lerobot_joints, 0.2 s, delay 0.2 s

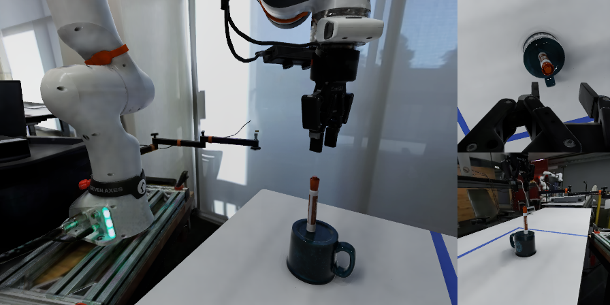R joints -10 -14 6 -137 1 124 35, 460 -30 280, -1 0 -100, 64 77 -1, 50. Camera 357 -493 399, -16 94 -30, 99 17 0
{"j1.pos": -10.3, "j2.pos": -13.6, "j3.pos": 6.5, "j4.pos": -137.1, "j5.pos": 1.3, "j6.pos": 123.8, "j7.pos": 34.6, "grip.pos": 57}

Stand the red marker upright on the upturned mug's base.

{"done": true}
